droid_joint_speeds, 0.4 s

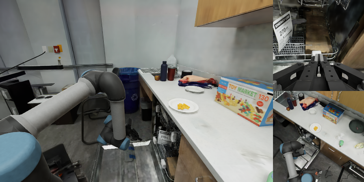R joints -161 -13 103 -210 -140 44, 569 136 581, 55 -62 -56, -68 -72 13, 1. Camera 93 -335 1234, 64 68 -36, 73 -69 -1

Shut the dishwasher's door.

[0.40, 0.17, -0.04, 0.95, 0.11, 0.99, 1.00]
